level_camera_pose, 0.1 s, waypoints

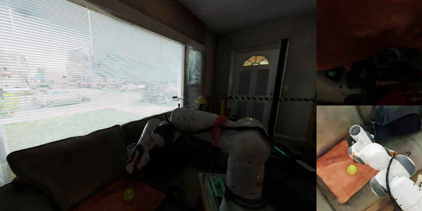R -145 782 918, 16 98 13, -65 1 76, 54. Camera 833, 0 17 99, 100 1 0
R464695480516598513435501576054

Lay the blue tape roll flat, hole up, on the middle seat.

R463697480515598512435501576054
